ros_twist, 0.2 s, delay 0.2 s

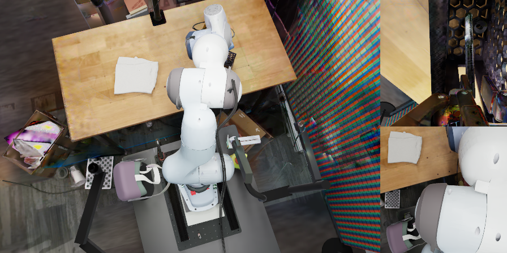R 511 -283 115, -16 -22 -96, 79 -61 1, 19. Camera -120 58 1422, 25 -6 -97, -26 -97 0

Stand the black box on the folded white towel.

twist: {linear: {x: -0.002, y: 0.003, z: 0.092}, angular: {x: 0.09, y: -0.06, z: 0.01}}
gripper: {position: 0.025}
